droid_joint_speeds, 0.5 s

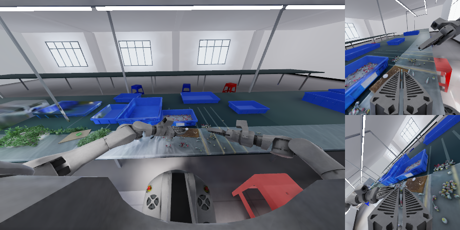R joints -98 -45 16 -102 76 -49 31, 283 -212 140, 63 74 -25, 40 -58 -71, 9. L joints 59 50 45 -107 -36 19 -24, 317 -47 104, 45 -80 -39, -89 -43 -13, 8. Base. Camera -239 26 568, 86 2 -51, 1 -100 -1

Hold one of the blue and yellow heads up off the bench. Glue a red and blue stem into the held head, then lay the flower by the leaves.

[0.22, 0.32, -0.06, 0.03, 0.42, -0.30, -0.51, 1.00, 0.49, 0.09, -0.12, 0.05, -0.09, -0.75, 0.05, 1.00, 0.000, 0.000, 0.000]
